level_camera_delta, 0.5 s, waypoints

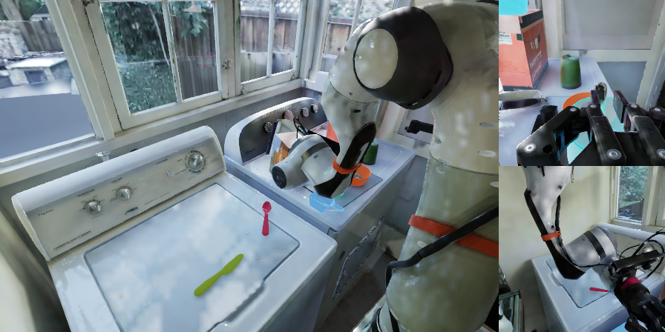R 351 492 784, 78 18 60, 61 0 -80, 24. Camera 652, 0 56 83, 100 0 0

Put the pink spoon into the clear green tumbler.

R471484479500500500516
